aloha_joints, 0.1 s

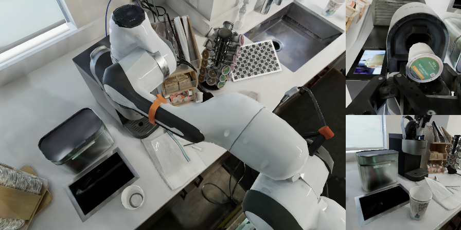R joints 3 15 3 -77 -1 108 -1, 706 66 370, 25 3 -97, -11 99 0, 50. Camera 262 240 1015, 34 -30 -89, -65 -76 0
[0.048, 0.269, 0.056, -1.345, -0.015, 1.891, -0.021, 0.59]

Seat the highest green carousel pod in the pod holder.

[0.045, 0.263, 0.055, -1.408, -0.014, 1.950, -0.024, 0.12]
